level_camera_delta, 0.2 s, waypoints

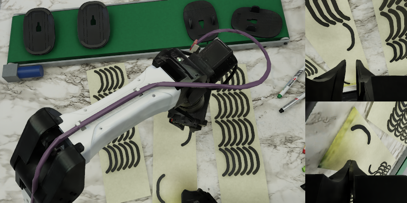R -5 816 110, -62 73 30, -52 -67 53, 0. L 7 774 265, 8 98 15, 96 -4 -29, 17. Camera 852, -9 92 38, 100 9 0

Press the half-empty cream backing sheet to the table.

R512524490497496493500 L507526510505494503501
